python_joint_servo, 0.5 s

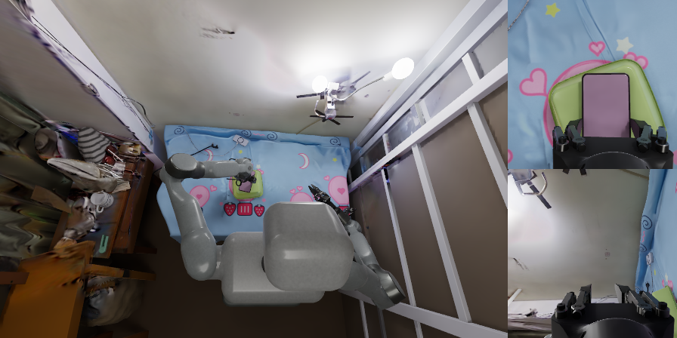R joints 90 -48 -155 79 107 -35 -56, 383 -255 188, 74 66 14, 5 15 -99, 37. L joints -26 -66 102 -87 -143 23 -39, 457 103 70, 14 -3 -99, -24 -97 0, 72. Camera 5 53 1412, 37 1 -93, 0 -100 0
right.servo_j([1.570, -0.830, -2.713, 1.384, 1.867, -0.611, -0.969])
right.gripper.move(0.037)
left.servo_j([-0.458, -1.150, 1.779, -1.519, -2.495, 0.407, -0.678])
left.gripper.move(0.072)

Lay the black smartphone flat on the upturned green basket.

right.gripper.move(0.038)
left.servo_j([-0.452, -1.156, 1.780, -1.510, -2.499, 0.400, -0.678])
left.gripper.move(0.089)
